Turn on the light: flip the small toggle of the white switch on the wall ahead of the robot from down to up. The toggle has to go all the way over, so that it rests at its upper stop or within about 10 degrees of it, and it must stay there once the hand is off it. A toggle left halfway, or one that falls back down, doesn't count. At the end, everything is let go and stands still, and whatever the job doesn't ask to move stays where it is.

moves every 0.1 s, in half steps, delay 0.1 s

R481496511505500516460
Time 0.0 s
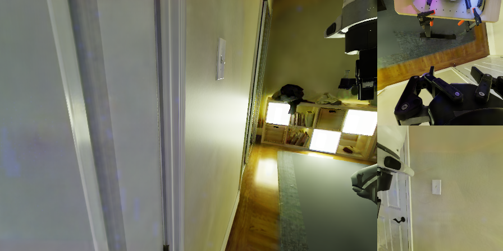C518 R605523359509597478436489424084e670417286

R461492524512498531460
R440488538515496543460
R430482542517494549460
R446482531512496539460
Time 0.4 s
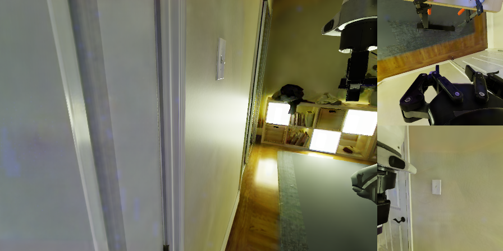C518 R598523364497599484438485423058e671417286

R442480532514494537460
R434478536516494539460
R440480532514494535467
R436482536516494535477
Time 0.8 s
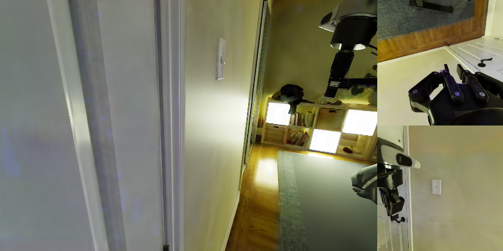C518 R589520370479597491443480421019e672417286

R430482542518492537486
R438486540516492533500
R435488544518492533500
R429488550520494533500
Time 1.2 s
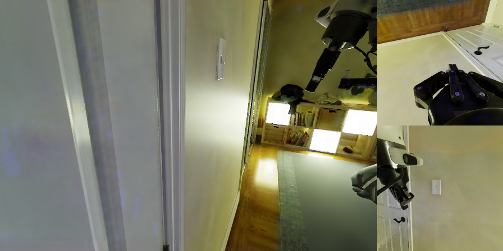C518 R579517375462593497449477417001e672417288

R437490546518494529500
R433490550522494529500
R427486555524494531500
R433484552522496527500
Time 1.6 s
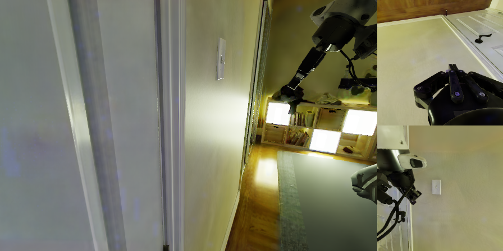C518 R570516380450586503453476415001e670417290

R429484556524496527500
R424480563528496528500
R432482560526498524500
R428484565530498524500
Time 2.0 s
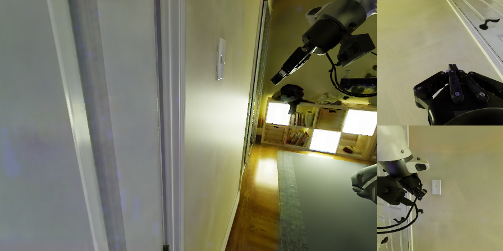C518 R560513386437577511458478412001e665417294

R422482569532500524500
R430484562529500522500
R426484567531502522500
R424482569534504524500
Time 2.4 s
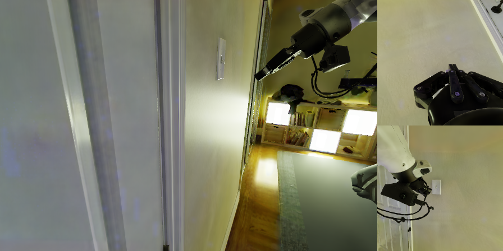C518 R550511392427565520461484409001e658418297

R438484562529504520500
R442486560531506520500
R445486555531506520500
R447484549529506522500
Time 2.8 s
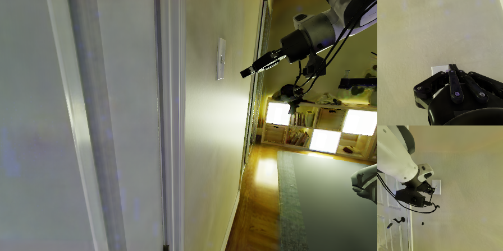C518 R541509399420552529461490409001e649420301

R451484543525504518500
R458484541519502513500
R466486536517502509500
R470486532515500509500
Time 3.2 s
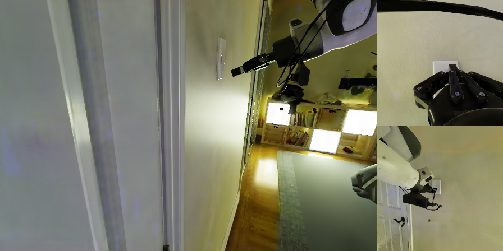C518 R535508403416540536459496409001e644422303

R476486528512500507500
R478488525508500505500
R480488525506500504500
R478488525506500502500
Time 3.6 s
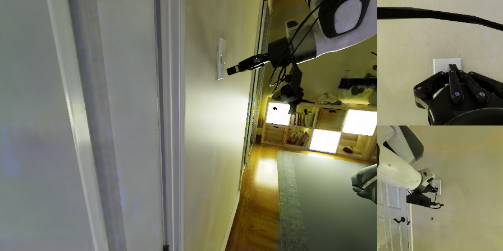C518 R532507405415536538458498409001e642423304

R481490523
R487494519
R491496515
R493496512
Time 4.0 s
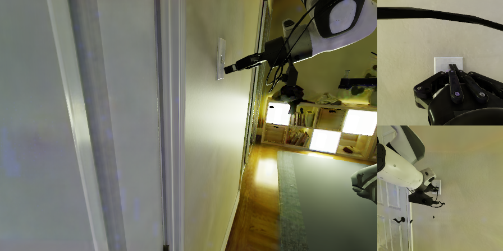C518 R530506407415536538459499409001e640423305

R493494512
R493492512
R495494510
R497498508
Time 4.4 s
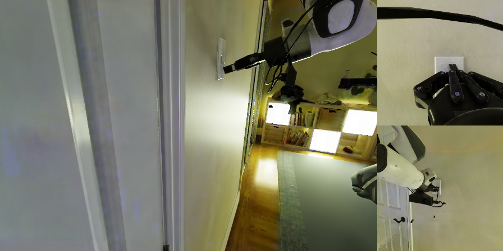C518 R529506408415535539459499409001e639424305

R498500504
hold
hold
hold
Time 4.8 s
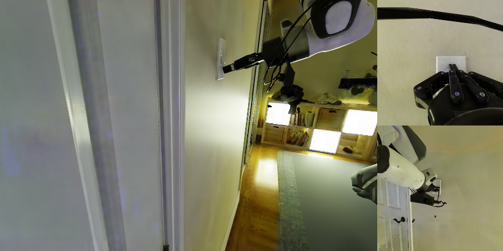C518 R529506409415535539458500409001e639424306

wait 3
R496490500
R492484502
R490476505
R490472505
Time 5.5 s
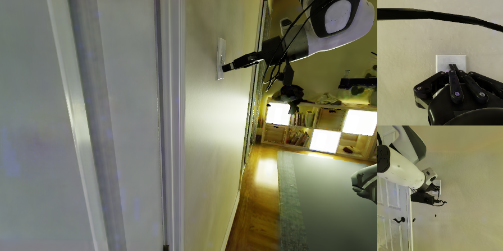C518 R528504409414534539459501409001e639424306

R496470502
R496460502
R496450502
R496440502
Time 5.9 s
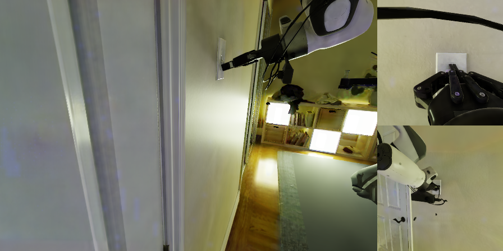C518 R528504409415535539459502409001e639424306

R502436500
R508432498498502504500
R529430486498502506500
R551432475498502508500
